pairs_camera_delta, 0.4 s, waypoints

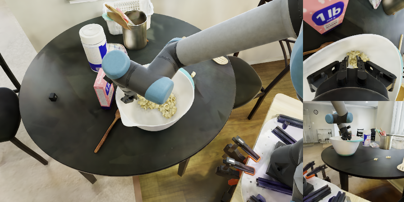R -52 -30 797, 15 24 96, 61 -79 10, 24. Camera 732, 0 -58 -82

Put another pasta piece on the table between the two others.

position x=+6 y=+8 z=+38 rotation rx=+0.1 ry=-0.1 rz=+0.0 grip=-1
